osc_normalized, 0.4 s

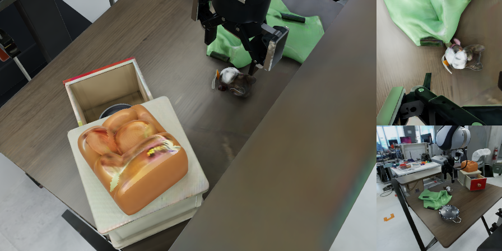R 732 97 86, -1 0 -100, 100 0 -1, 85. Camera 923 -218 562, -30 33 -89, 74 68 0

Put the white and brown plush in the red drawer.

[0.001, 0.004, -0.003, 0.000, 0.000, 0.000, -0.92]
